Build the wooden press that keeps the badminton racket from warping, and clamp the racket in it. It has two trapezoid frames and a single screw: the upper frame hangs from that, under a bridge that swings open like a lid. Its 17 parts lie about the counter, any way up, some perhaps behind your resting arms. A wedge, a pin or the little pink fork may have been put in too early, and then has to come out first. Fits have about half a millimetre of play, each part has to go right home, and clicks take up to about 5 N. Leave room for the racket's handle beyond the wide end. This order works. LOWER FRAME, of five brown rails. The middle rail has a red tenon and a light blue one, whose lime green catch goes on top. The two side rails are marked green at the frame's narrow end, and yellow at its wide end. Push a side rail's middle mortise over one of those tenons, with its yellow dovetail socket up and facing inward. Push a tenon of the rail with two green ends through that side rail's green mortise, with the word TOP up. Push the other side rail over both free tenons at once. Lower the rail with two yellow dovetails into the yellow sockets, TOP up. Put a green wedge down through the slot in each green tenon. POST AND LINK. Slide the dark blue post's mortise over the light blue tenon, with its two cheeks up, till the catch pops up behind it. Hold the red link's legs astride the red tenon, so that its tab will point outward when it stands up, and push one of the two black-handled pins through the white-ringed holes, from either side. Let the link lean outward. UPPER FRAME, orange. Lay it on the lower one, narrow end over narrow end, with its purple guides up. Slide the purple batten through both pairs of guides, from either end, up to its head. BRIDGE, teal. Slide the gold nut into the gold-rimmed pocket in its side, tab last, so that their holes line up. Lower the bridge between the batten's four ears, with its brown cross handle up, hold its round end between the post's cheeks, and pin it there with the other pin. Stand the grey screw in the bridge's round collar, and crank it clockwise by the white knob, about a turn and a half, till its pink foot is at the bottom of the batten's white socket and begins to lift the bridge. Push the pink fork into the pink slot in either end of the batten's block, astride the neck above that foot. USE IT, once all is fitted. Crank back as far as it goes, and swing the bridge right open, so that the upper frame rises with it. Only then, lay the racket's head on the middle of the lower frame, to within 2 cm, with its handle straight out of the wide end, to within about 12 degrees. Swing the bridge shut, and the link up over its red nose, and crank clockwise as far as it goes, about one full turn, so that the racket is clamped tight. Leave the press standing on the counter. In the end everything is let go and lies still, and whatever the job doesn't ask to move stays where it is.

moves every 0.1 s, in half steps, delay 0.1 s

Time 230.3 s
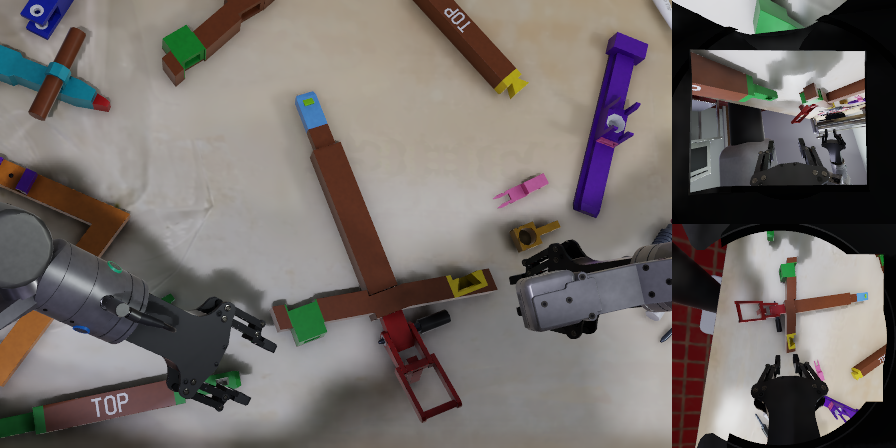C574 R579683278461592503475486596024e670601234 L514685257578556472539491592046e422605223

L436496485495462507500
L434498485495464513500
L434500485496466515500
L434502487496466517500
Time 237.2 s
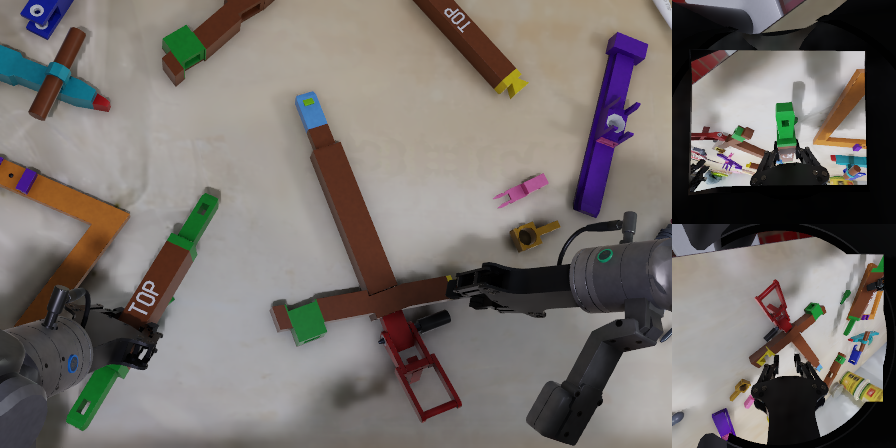C574 R565689278453588505414453518029e665603243 L487694271533591527410521539026e421594199

R481508496516464500500 L524486536494466499490
R481510496516464500500 L528486537496468498490
R479510496514464502500e489516513 L526488539496468498490
R482510498514466502500e491518513 L530488539496468498490
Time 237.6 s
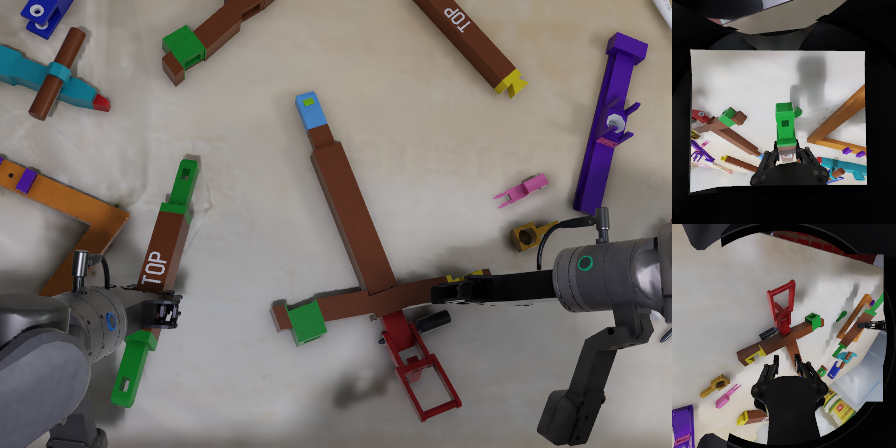C574 R562690278451587504413452489030e663604246 L491693277525592528403523513026e420604205

R480508498516466502500 L527490541496466500490
R479508496516464502500 L531492541498468502490
R479508496514464502500 L531494543500470502490
R480508498514466502500 L535496543500472502490
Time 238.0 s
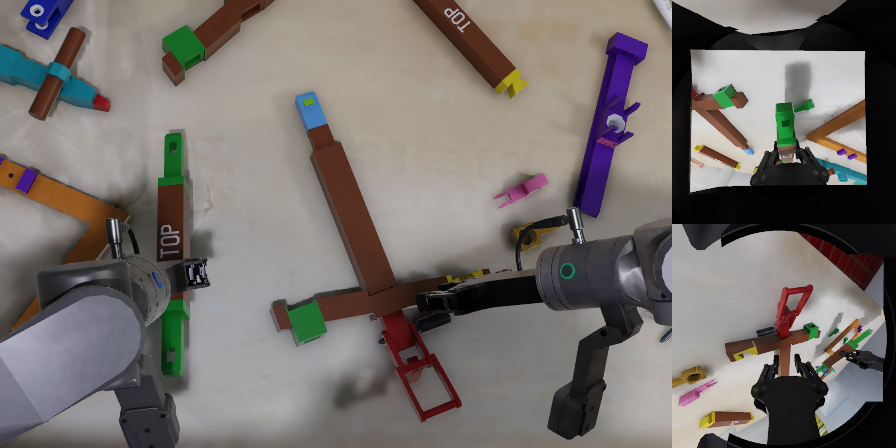C574 R558692278449586502420454462030e661606249 L495692284516594530403521488026e421618216

R480506498516466502500 L535498543500472504490
R480508498516464500505 L543502544503474508490
R480508498516464500505 L547508545507478511490
R482506498514466502500e487516513 L549514547512488519490
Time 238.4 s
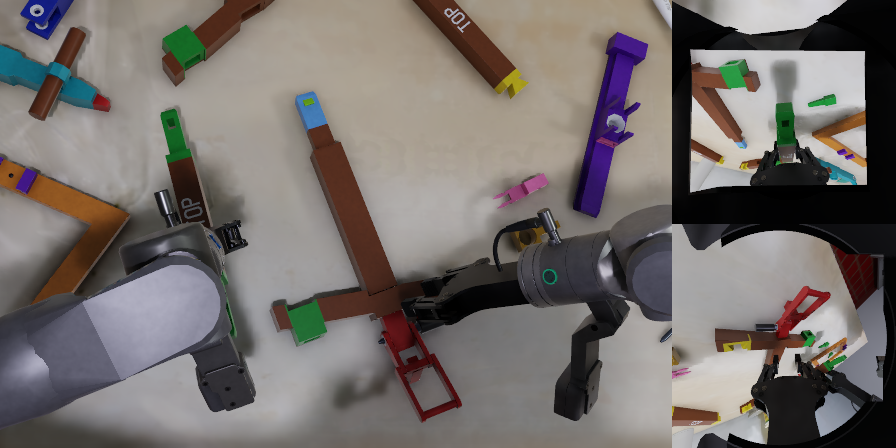C574 R555693278449586499433460437032e658607252 L502693292505594533407516468026e428628232

R483506496512470503500e489516509 L546518551517494524490
R486506498508480501500 L533512541514498521490
R485506496510476501500 L534520537512498521490e587440599
R484506498514470500500 L540530540515496525490e616442604
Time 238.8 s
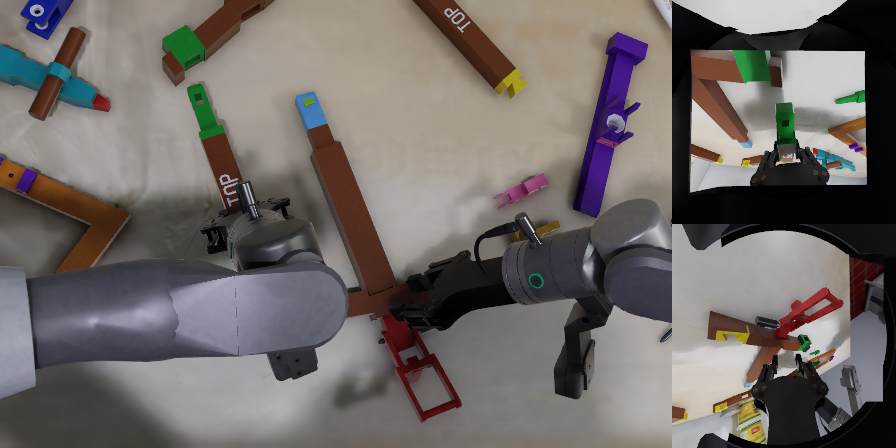C574 R552694278448586497448466422034e656609254 L511698300491591541407507464026e441619255

R490506497508480501500 L530520533512500519490
R490504497508480501500 L514528515507500509490
R488506499510476501500 L504542502e534496520
R486504500510478501500 L506544495e534490520
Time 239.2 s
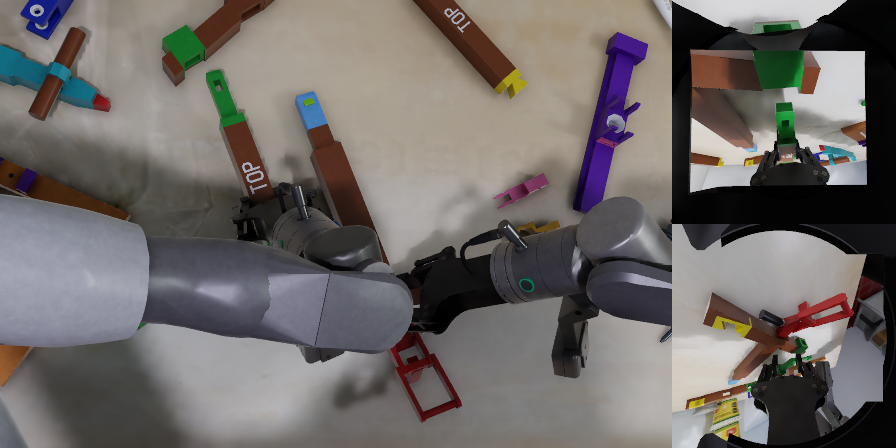C574 R549696277448585495463472411034e653608257 L516704304481587546407500463026e456613267

R486506500512474501500 L500518504
R484508498514466500500 L498502504
R482508498516464500500 L500498502e517472508
R482508500516466502500e480496516 L500496504e521464512
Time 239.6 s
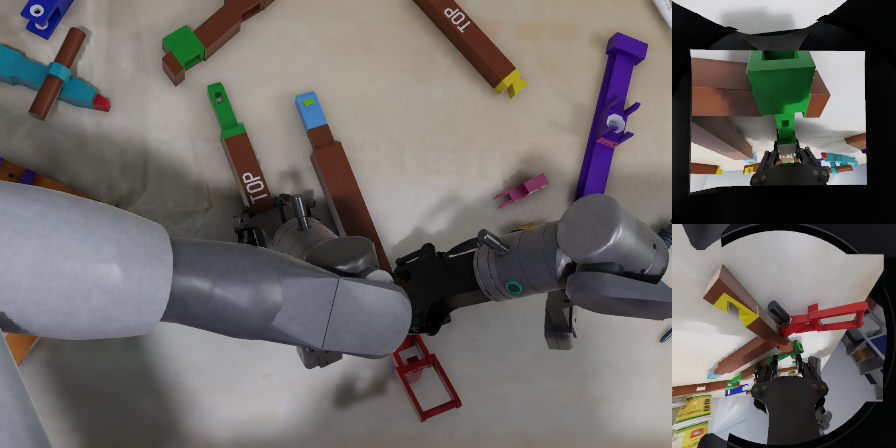C574 R546697277449586493483482403034e649607260 L516708304481587546407500463026e460612270

R484508498514468502505e481498514 L500494504
R488508497512474501505 L500496504
R490506497510478499500 Le519472508
R488504499510478501500 Le525464509
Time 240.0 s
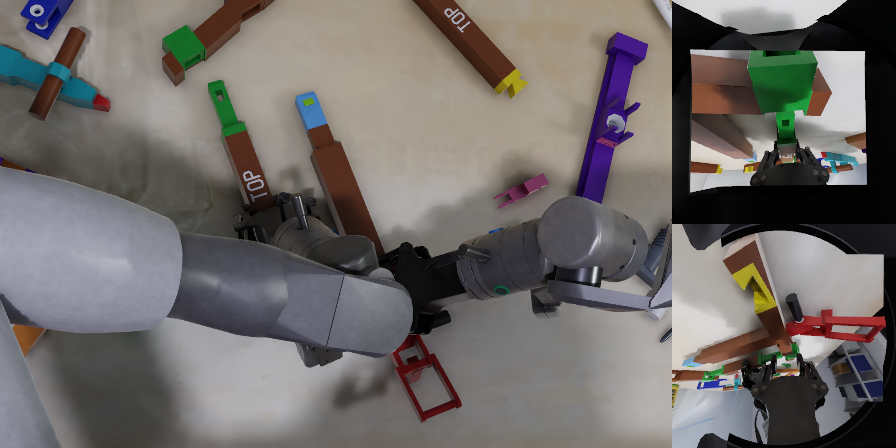C574 R543698277450586491504492400038e646606263 L517708304481587546407500463026e462608271

R488504499510476501500 L501494506
R490506499510476499500 L498500500
R494504501506486499500
Le513484505
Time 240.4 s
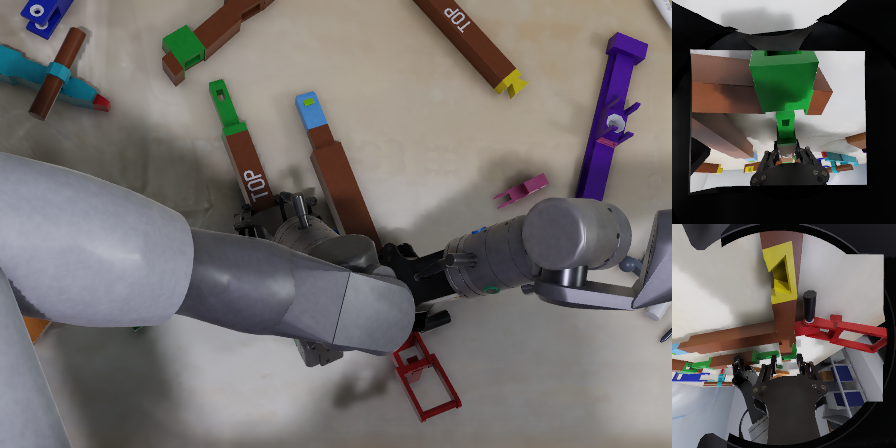C574 R541699277451586490520499402038e642605265 L517708304481586547407500463026e464605272

Le513486505
hold
hold
hold
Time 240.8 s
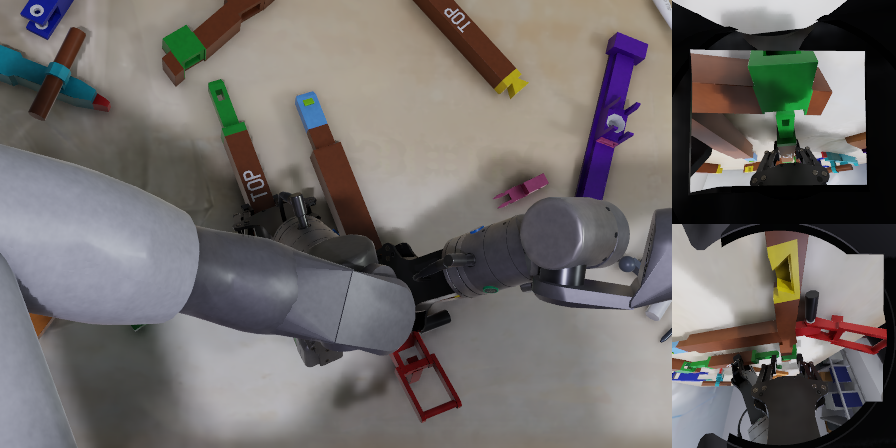C574 R541699277451587489520500402038e642604265 L516708304481586547407500463026e465603272

hold
hold
hold
hold
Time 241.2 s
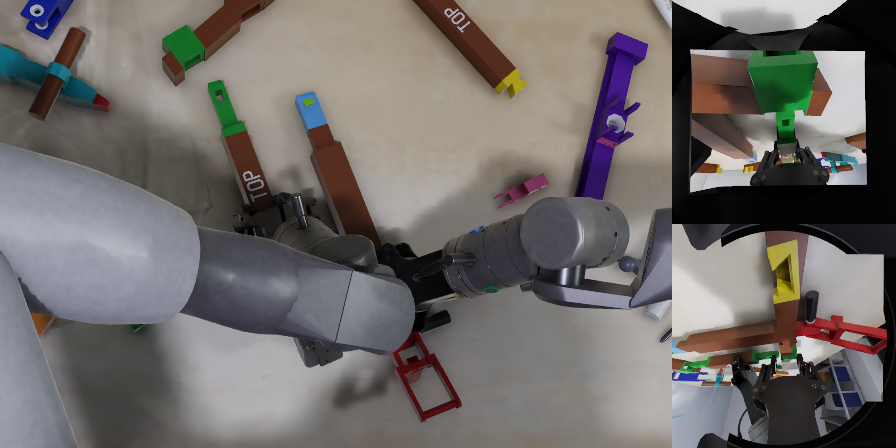C574 R541699277451587489520500402038e642605265 L516708304481586547407500463026e465603272

R496516498
R492528499
R491532495
R496518496
R498516498
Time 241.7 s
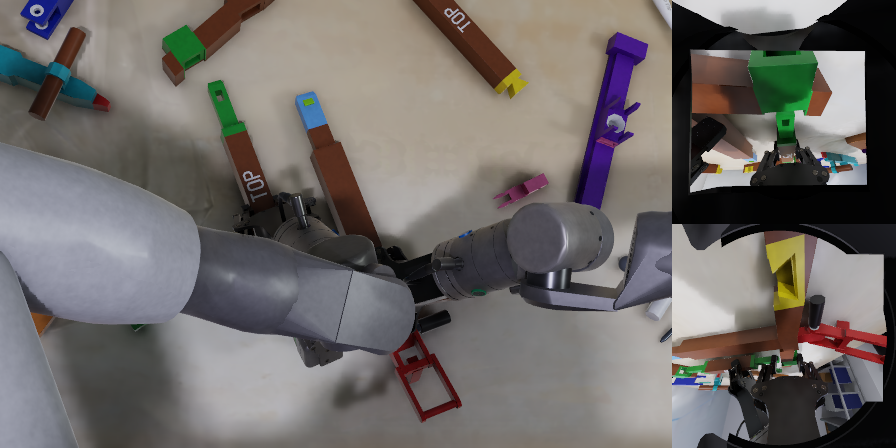C574 R540703277451587489521500402038e640607266 L516708304481586547407500463026e465603272

R496516500
R496516498
R496514498
R498514498
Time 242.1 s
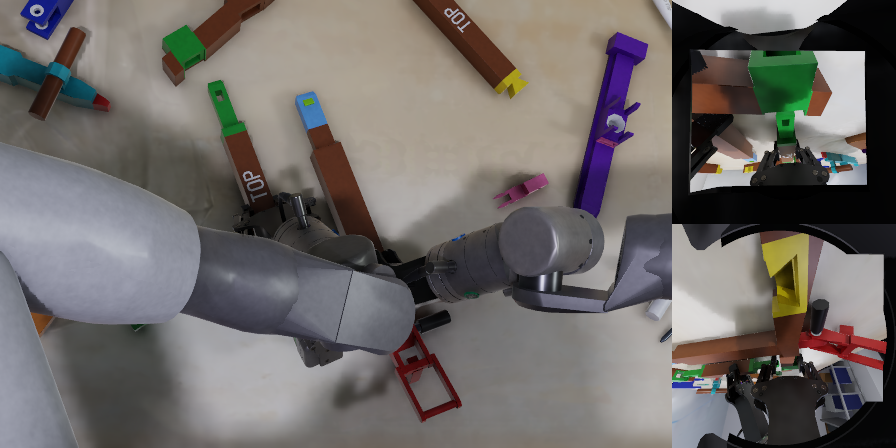C574 R539706277451587489521500402038e639608267 L516708304481586547407500463026e465603272

R498514498
R496514498
R498510500500502500475
R500504500500502500475
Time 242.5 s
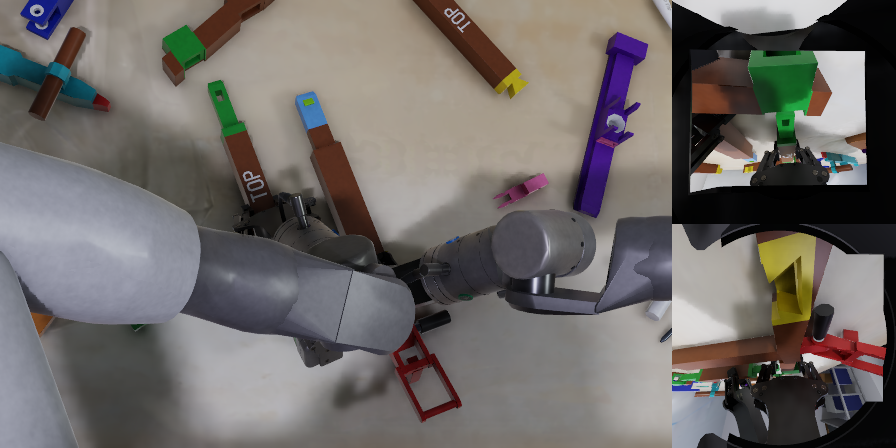C574 R539708277451587489521500402034e638610267 L516708304481586547407500463026e465603272

R500502500500500500483
R500500500500500500489
R500500500500500500489
R500502500500500500489
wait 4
L506504495498502500506
L509508489
